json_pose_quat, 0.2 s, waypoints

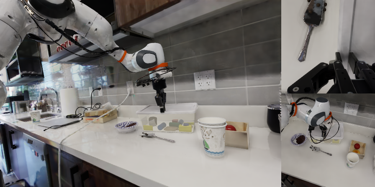R 669 -130 132, 6 1 -100, 97 22 6, 19. Camera 11 -502 268, 79 61 -5, 61 -79 -11
{"arm": {"position": [0.669, -0.130, 0.132], "rotation": [0.021, 0.622, 0.782, 0.023], "gripper": 0.019}}

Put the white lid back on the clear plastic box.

{"arm": {"position": [0.681, -0.128, 0.131], "rotation": [0.015, 0.619, 0.785, 0.019], "gripper": 0.000}}
